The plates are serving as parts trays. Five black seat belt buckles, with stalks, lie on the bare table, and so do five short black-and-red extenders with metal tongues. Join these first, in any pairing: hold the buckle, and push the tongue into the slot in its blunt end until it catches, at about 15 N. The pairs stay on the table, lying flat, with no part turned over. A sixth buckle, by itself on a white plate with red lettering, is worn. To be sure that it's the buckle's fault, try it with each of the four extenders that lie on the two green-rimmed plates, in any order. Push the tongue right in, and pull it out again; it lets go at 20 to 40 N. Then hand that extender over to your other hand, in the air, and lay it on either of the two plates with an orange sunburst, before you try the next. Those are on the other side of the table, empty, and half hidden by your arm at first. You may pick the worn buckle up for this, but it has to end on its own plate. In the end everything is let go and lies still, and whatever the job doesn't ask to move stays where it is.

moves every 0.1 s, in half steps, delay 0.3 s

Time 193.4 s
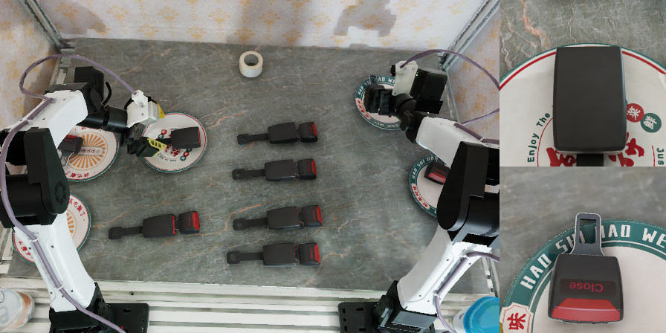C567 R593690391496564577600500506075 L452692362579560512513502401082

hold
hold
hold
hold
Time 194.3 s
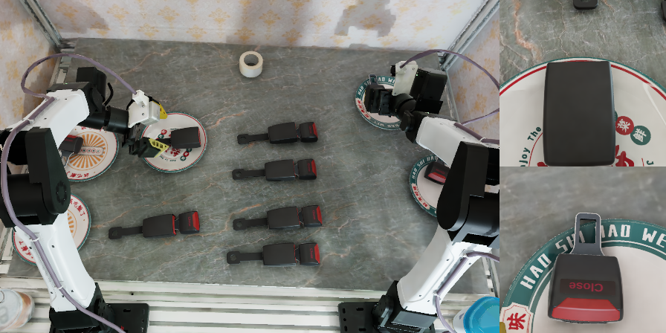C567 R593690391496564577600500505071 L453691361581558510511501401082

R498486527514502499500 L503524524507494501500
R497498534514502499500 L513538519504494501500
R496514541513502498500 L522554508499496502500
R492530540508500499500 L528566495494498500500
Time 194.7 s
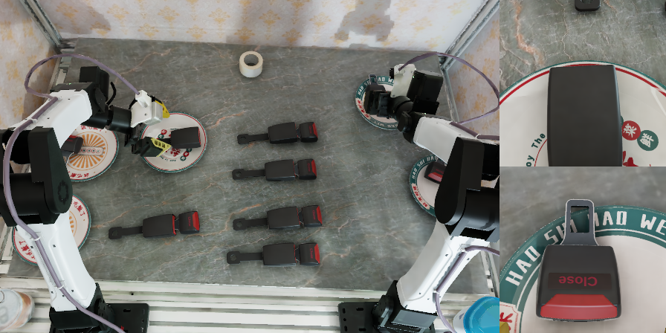C567 R594694391498566575600501502070 L454692362581558510510503401082

R491536535 L528568489492498501500
R494524526506500500500 L518558489492496501500
R495514522506500500500 L511546491493496502500
R494498519508500499500 L502532494493496502500
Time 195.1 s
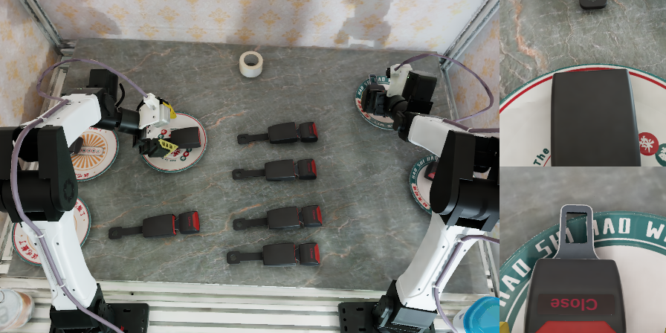C567 R594699395498565576600501502070 L458697364581557511509505401082

R492498512 L501526496496496502500
R491498508 L498522496496496502500
R492498506 L498522496496496502500
R492498506 L497522495496496502500
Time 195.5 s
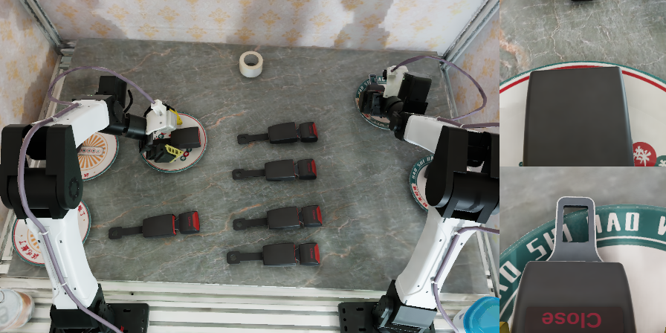C567 R595703397498565576600501502069 L461701363582557509509503400082

R492498506 L497522495496496502500
R493498505 L497518495496496502500
R496500502 L497514497
L497508500
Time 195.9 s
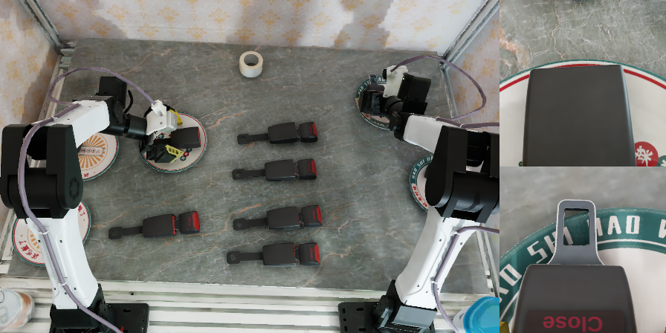C567 R594703398498564577600501502069 L461702362582557509509503400082

L497504503
R501504496
R501504496
R501506496
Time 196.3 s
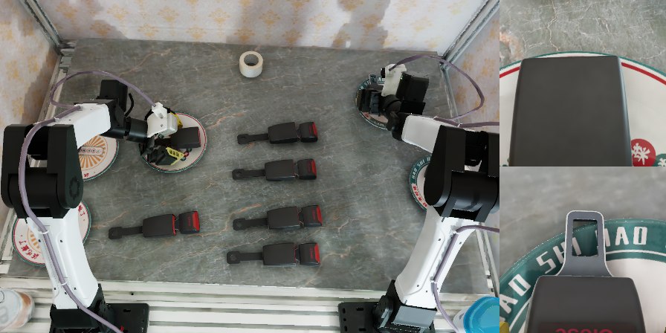C567 R593702399498562578600500502069 L461703362582557509511501401082

R501506496
R501506496
R501506496
R501506496
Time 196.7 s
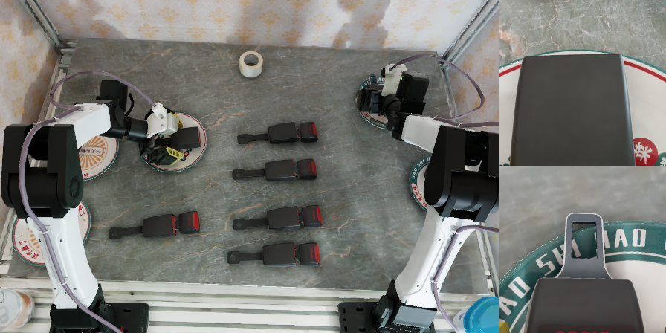C567 R593702399498562578600500502069 L461704362581557510511501401082

R501504496
R500504497
R501502498
R501502498497500500460 L500498500500500500460
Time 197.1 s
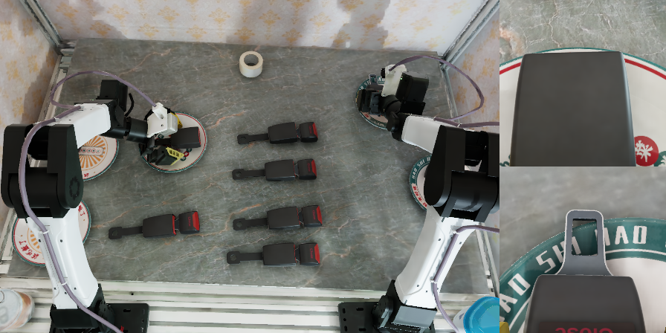C567 R593702399498562578600500502069 L461704362581558510511501401082

R501502498497500500460 L500498500500500500460
R500502497497500500460 L500498500500500500460
R501502498497500500460 L500498497500500500460
R501502498497500500460 L500498497500500500460
